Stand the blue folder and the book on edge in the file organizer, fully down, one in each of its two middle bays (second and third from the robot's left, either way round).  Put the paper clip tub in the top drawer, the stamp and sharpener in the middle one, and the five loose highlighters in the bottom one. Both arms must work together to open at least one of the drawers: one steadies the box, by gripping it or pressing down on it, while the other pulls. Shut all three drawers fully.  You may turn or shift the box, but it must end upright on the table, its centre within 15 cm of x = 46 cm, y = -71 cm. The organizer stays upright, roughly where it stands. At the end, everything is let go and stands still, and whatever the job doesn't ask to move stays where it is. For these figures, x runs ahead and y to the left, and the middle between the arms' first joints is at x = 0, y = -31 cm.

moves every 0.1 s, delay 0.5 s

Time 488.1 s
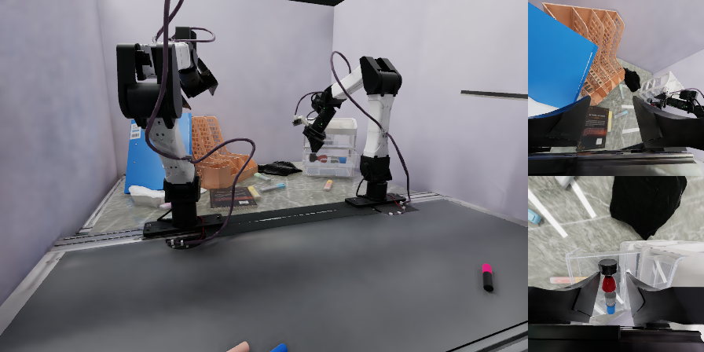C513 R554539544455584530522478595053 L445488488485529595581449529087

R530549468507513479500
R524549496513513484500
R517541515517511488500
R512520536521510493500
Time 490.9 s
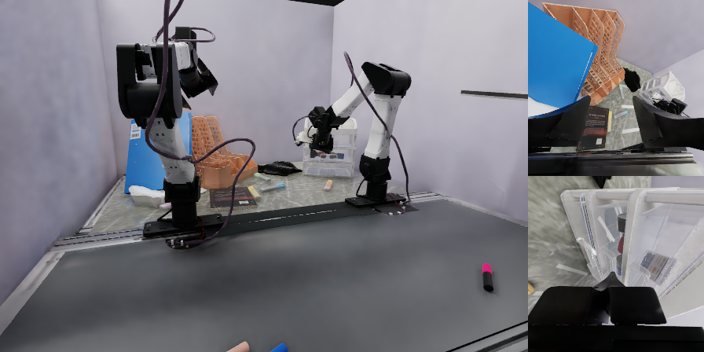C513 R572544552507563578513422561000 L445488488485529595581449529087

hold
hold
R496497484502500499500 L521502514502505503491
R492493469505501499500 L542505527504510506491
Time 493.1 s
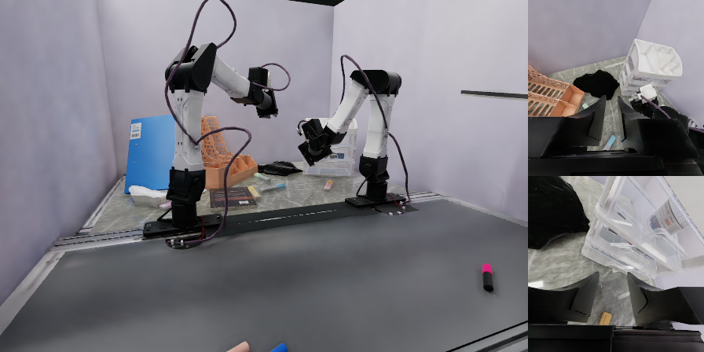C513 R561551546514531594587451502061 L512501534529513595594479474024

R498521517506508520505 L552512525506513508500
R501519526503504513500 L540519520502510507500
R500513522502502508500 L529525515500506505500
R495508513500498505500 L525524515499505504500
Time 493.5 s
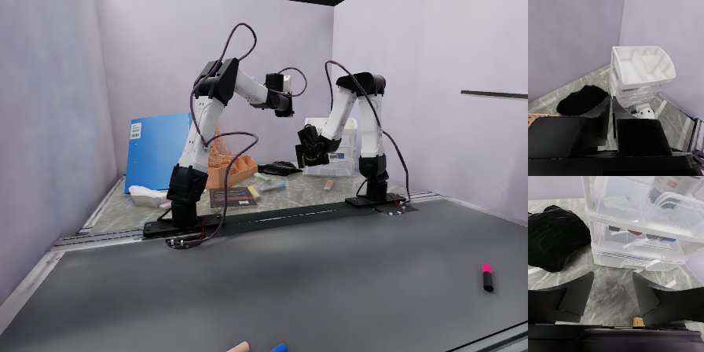C513 R557556547521524595597485482082 L533501549544505590590490457005

R488506502499495503500 L518516509500504502500
R488507499498494502500 L513509502500503502500
R489508498497495501500 L509503496499503502500
R489509498496495501500 L508496495500503501500
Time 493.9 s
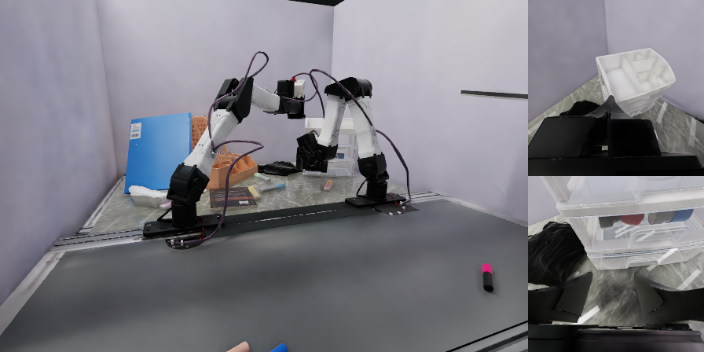C513 R559562552529521594595504470086 L547504559553502585585498447000

R491510497496495500500 L508495495501503501500
R493510497496496499500 L508496495501503501500
R496509497496498498500 L507498495
R499506497497499498500 L506499496
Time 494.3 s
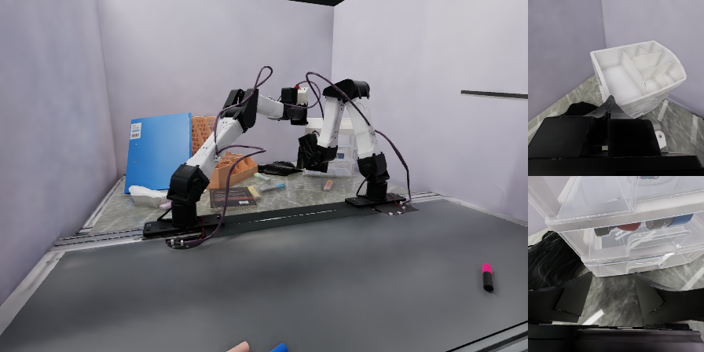C513 R559561555529519594595508469086 L551510564554504584584499446000

R501503499 L504500498
R501500500
L499502501
R501498500 L498504501
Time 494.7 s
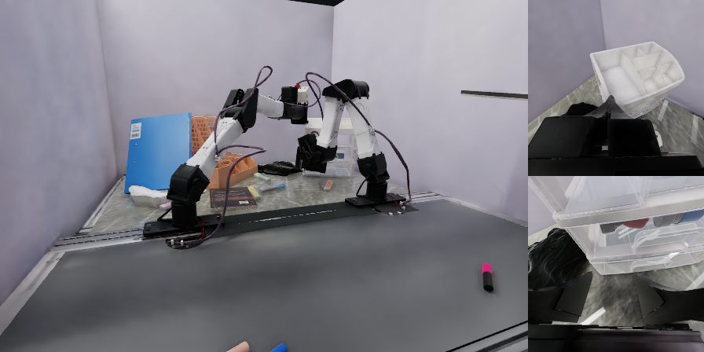C513 R557562554526520594596509472086 L551509563554503584584500446000

R501498500 L498504501
R501498500 L498504501
R501498500 L499504501
R501498500 L499504501
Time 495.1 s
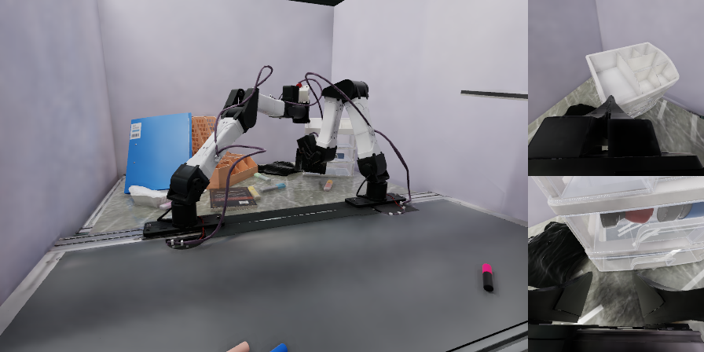C513 R556564554525523594596507473086 L553508562556503583583500444000

R501498500 L498504501
R501498500 L499504501
R501498500 L499504501
R501498500 L499504501
R501498500 L499504501
R501498500 L499503501
R501498500 L499502501
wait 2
L499498501
L499498501
L499498501
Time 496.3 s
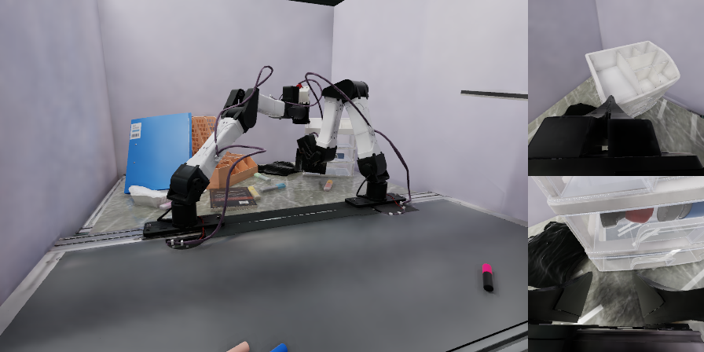C513 R556564554525523594596507473086 L553509562556504583583500444000

R502500502 L502503502
R503501503501498501500 L504508504
R504502505501497501500 L505513505499500499500
R504504505500495500500 L504514505
R504507503498495499500 L503512503498500500500
R503510500497496498500 L501519502496499502500
R501511498497496498500 L501525501493499504500
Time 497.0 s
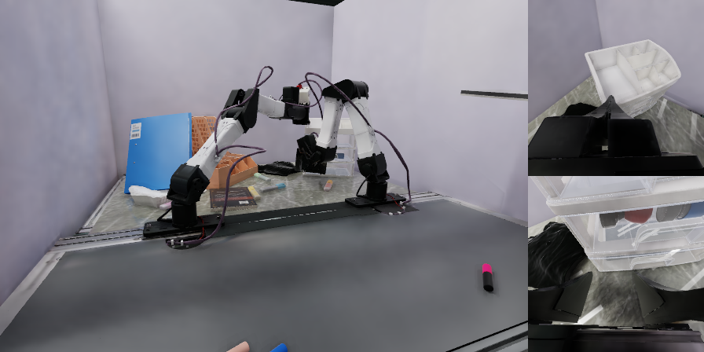C513 R557564554525522594596507473086 L553510562556505583583500444000

R500511497497496498500 L500532500492499505500
R501511497497496498500 L500539500490499506500
R501512497496497497500 L499545499488499507500
R502511497497497498500 L499545499488499507500
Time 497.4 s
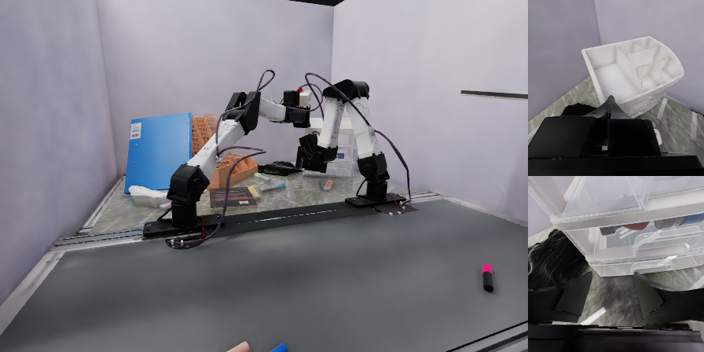C513 R557562556524520595596511473086 L554513563557504582582500443000

R501509498497498498500 L500544499488499507500
R501506499 L500545499488499507500
L499544499489499507500
L499545499488499508500
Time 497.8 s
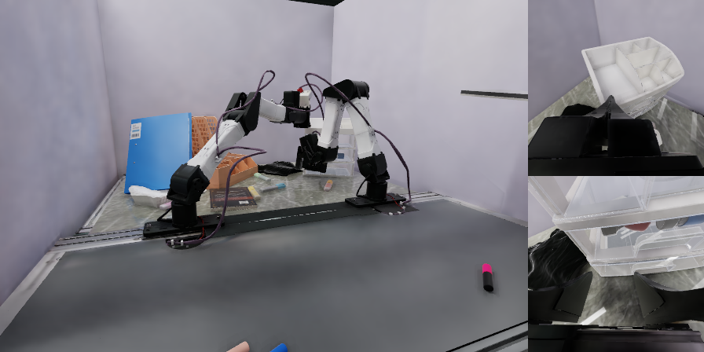C513 R557562556523520595596511475086 L555513563557503582582500443000

L499545499488499508500
L499544499489499507500
L498543498488499508500
L497543498488499508500
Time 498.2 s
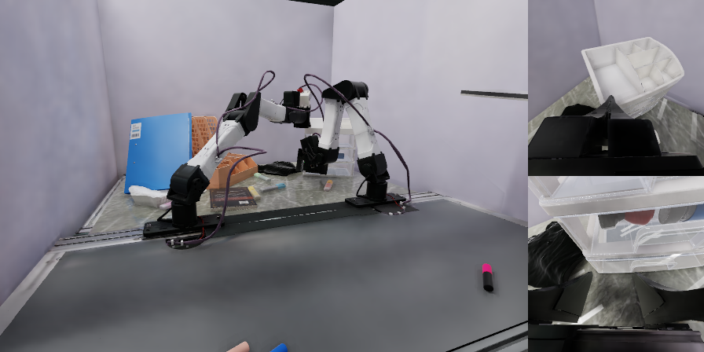C513 R557564555521522595597508477086 L555513563557503582582500443000

L497543498488499508500
R502501506500501500500 L497544498488499508500
R503501513 L497543497488499508500
R503501515 L497543497488499508500
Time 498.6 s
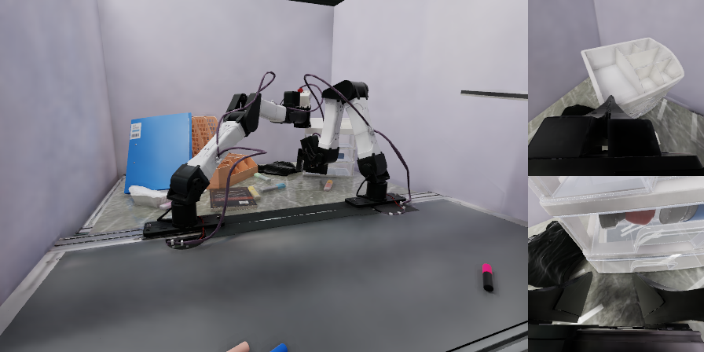C513 R557564555520522595597508477086 L555513564557503582582500443000

R500499515 L497543497488499508500
R498497511 L497544497488499508500
R499497511 L498544497488499508500
R498496509 L497544497488499508500
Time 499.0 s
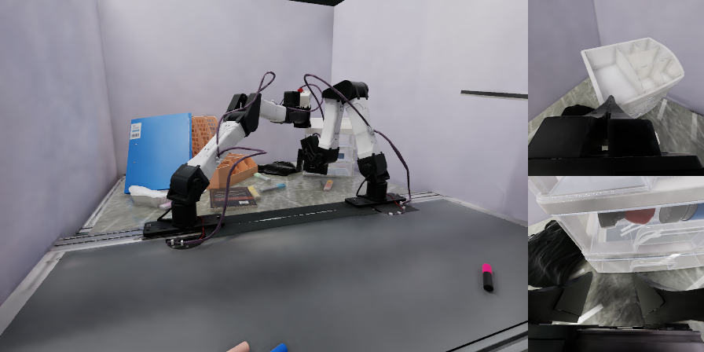C513 R558565555521523595597507477086 L555513564557503582582500443000

R498496507 L497544497488499508500
R498495505502501501483 L497543497488499508500
R498495504502501501483 L498544497488499508500
R499495504502501501484 L497543497488499508500
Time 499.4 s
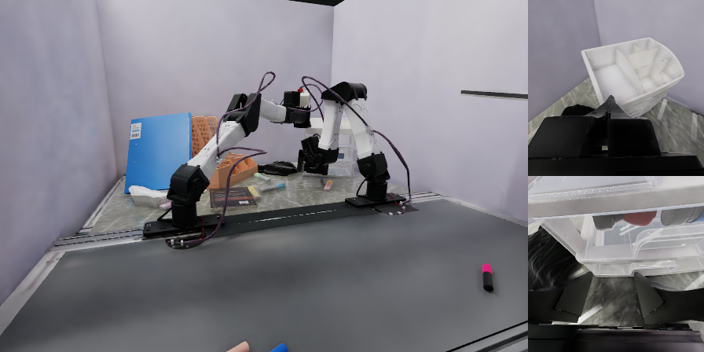C513 R559566558521524595597507476086 L555513564557503582582500443000

R501495503502503500489 L497543497488499508500
R500495498502502500489 L497543497488499508500
R499496493501502500489 L497544497488499508500
R497496480499502501490 L497544497488499508500
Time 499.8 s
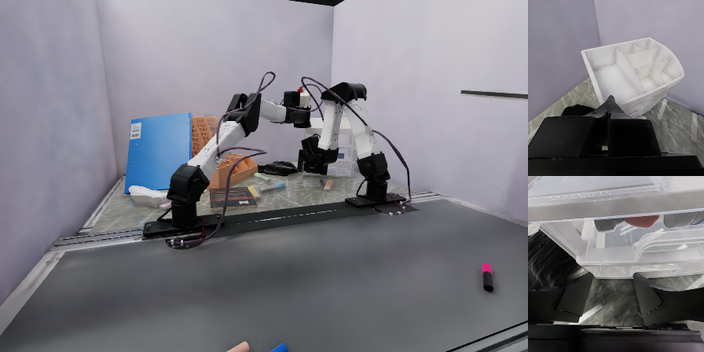C513 R559566559520524595597507477081 L555513564557503582582500443000

R496496468497503501490 L497543497488499508500
R493497454495502502490 L498544497488500508500
R492497446494502502490 L498544497488500508500
R493498445494501503490 L498544497488500508500
R493498445493501503490 L498543497488500508500
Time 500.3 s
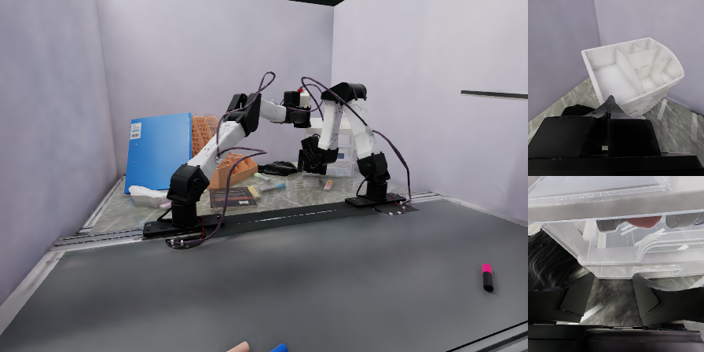C513 R558566559520524595597507478079 L555513564557503582582500443000

R495497453494501503490 L498543497488500508500
R497497460495501503490 L498543497488500508500
R499497474497501503490 L498543497488500508500
R502497484499502502490 L499544497488500508500
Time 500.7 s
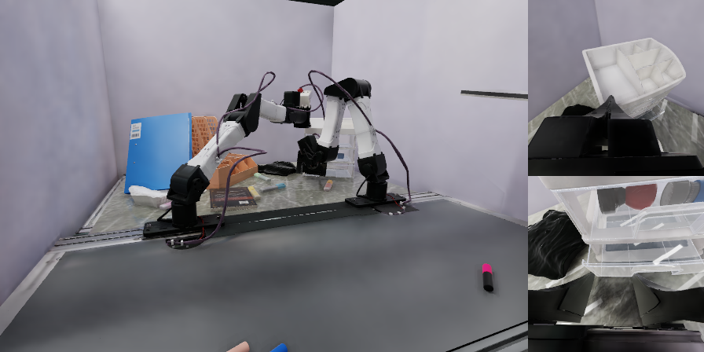C513 R556566548521529594597507477079 L555513564556503583583500444000

R503497491 L498544497488500508500
R503496494 L498543497488500508500
R503496495 L498544497488500508500
R503496495 L498543497488500508500
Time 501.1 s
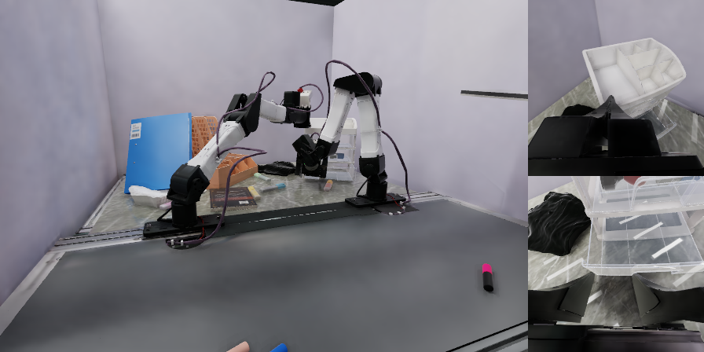C513 R553566535520535592597506477078 L555513564556503583583500444000

R504496496 L498543497488500508500
R504496498 L498543497488500508500
R504496500502502502490 L498543497488500508500
R503497501502502501490 L498544497488500508500
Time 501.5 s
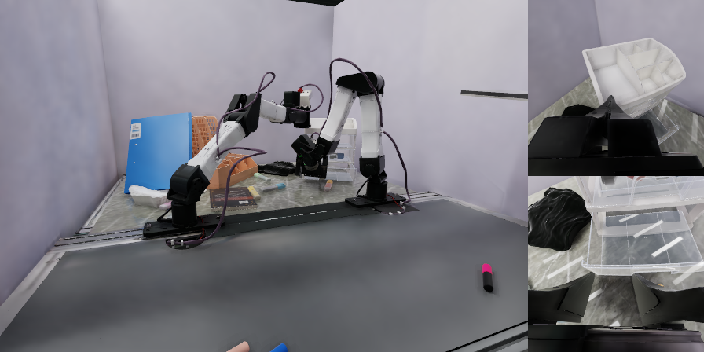C513 R553566533520536591597506477078 L555513564556503583583500444000

R502496501503501501490 L498544497488500508500
R502496502503501501490 L497543497488500508500
R502496502503501501490 L497544497488500508500
R501497503502502501490 L497543497488500508500
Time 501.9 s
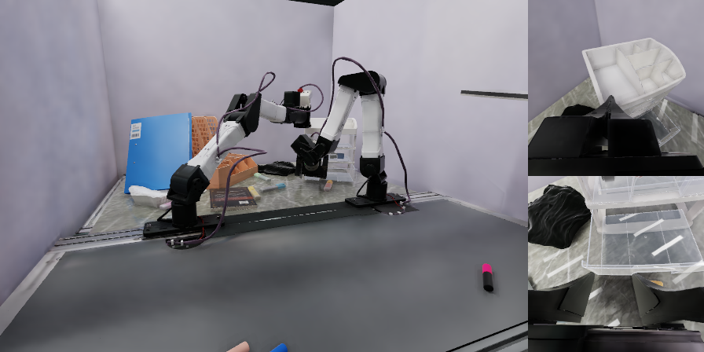C513 R552566532519537591597506477078 L555513564556503583583500444000

R500497503502502501490 L497544497488500508500
R500497503502502501490 L497544497488500508500
R499498501501501501514 L498529498491500505500
R498500499500501500509 L499514499495500503500
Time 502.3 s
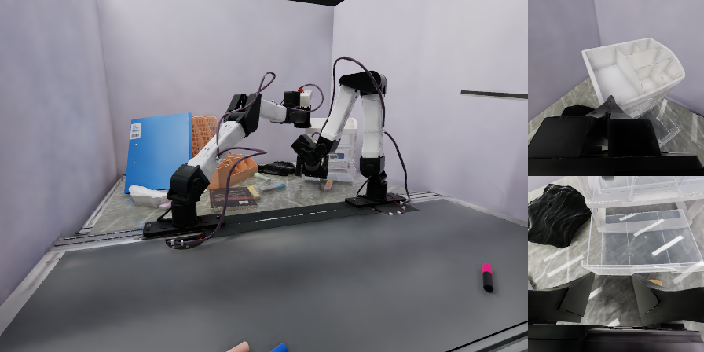C513 R553566531519537591597506477078 L555513564557503582582500443000

R497499496500501500509 L498501497497500501500
R494503491497498499500 L497487496499500500500
R493499481494497498500 L489477485
R493495472491496497500 L482466475
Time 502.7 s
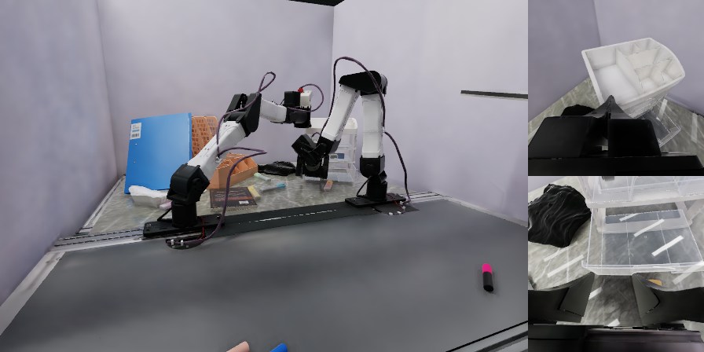C513 R553566531519537591597506477078 L555513564557503582582500443000

R501489467479496499491 L471459464499499500514
R510486467469496501491 L463452459499497500506
R521487465458497502485 L450453456500494498508
R526494460450495501491 L440447455503491496500
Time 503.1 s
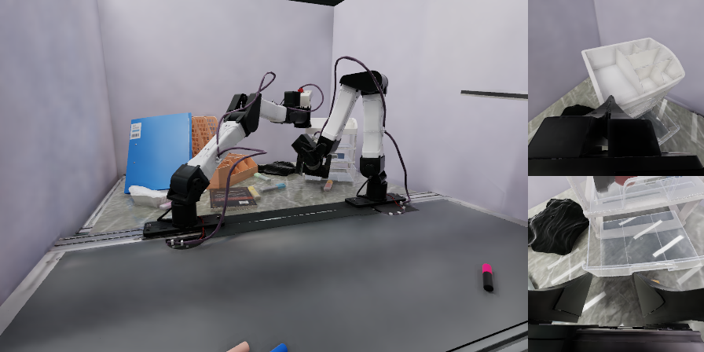C513 R554564531523533592595511472087 L555513564557503582582500443000

R527503452444492500485 L432442454506488494510
R526506446440490501490 L427433458510486491508
R522507442441490503484 L424431461511485490512
R518505441443489506490 L424437462511484491507
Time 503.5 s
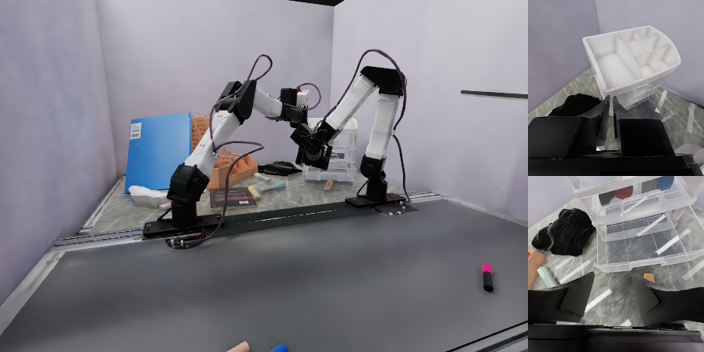C513 R554552527522538590594518470078 L549516554556513582583500444007

R508523446452487505493 L426444461510484492512
R500541452461487504500 L427450459509485492508
R492541459470486503500 L428455458508485493512
R490535465476487503500 L427460458507485494507
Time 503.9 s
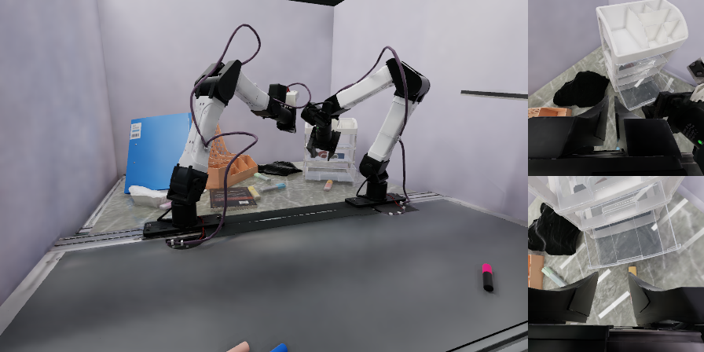C513 R563543525522565572590514459061 L531517539548522585587501451014

R489522473481489504500 L426465457505485495512
R488515477484490504500 L426472456504485496508
R489514478485491503500 L427478455502486497512
R490514479485491503500 L428482453501486498507
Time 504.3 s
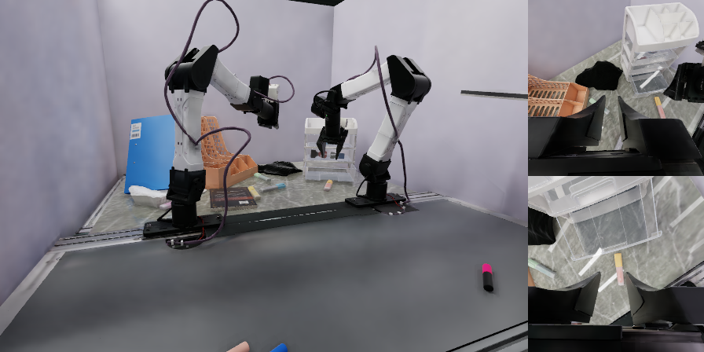C513 R570545518520584551589506456053 L509512526536522591593500463028

R491514480486492503500 L429485452500487498512
R493511482488494503500 L431489451499487498507
R493507485491496503500 L433492451499488499512
R494503490494497503500 L437496451498490499507
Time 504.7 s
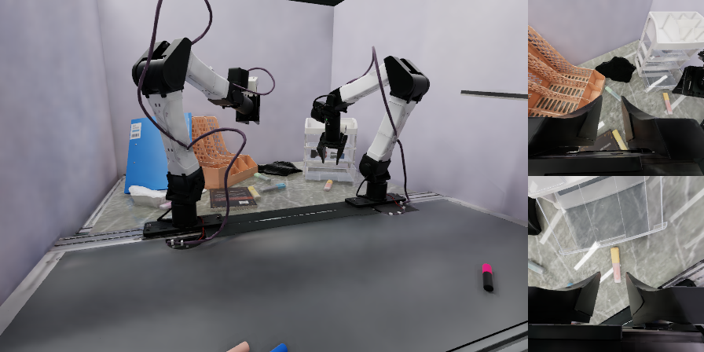C513 R569548516518587546591503458053 L488507514524520595597499476041

R495502494497499503500 L439499450497492500512
R497501498 L441500450496493500507
R498500500 L445501450496495501512
L450501451496497501508
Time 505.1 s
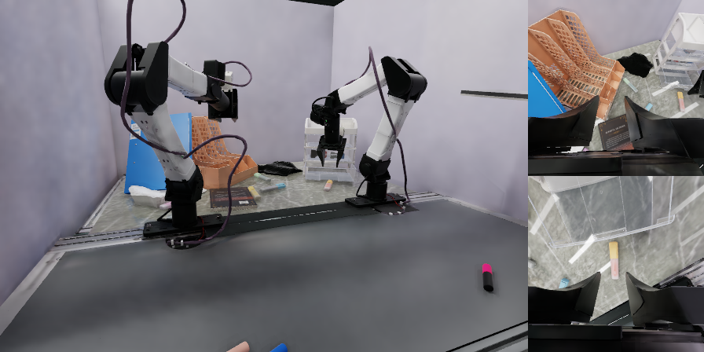C513 R568551512516591539593500463053 L464504501507521598600498493054

R499499502 L454500452497498502512
R500498502 L457496454498500502507
R500498502 L460491457499502503512
R500498502 L461485460501504505508
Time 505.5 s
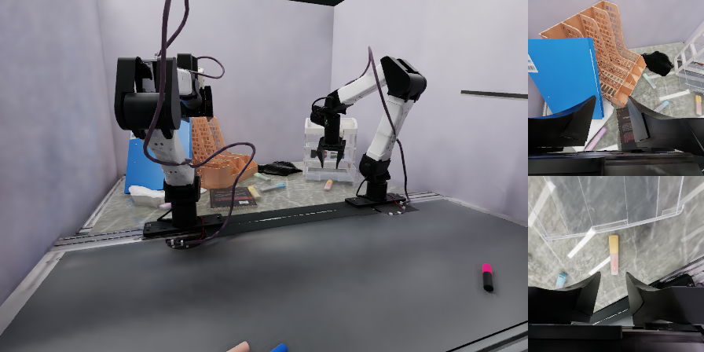C513 R567552510513593535594500465053 L440504487489524596599497512067

R500498502 L482481477503509507506
R500499502 L502482492504513507500
R500498502 L519480505505515508500
R500498502 L519477505505512509500
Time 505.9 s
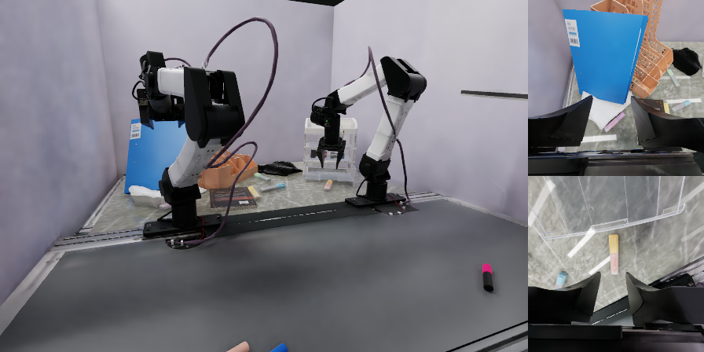C513 R567552510513593535594500465053 L417509470472533590595496531080

R500498502 L514476503505508509500
R500499502 L512477503505507509500
L510480502505505507500
L507488502503503504500
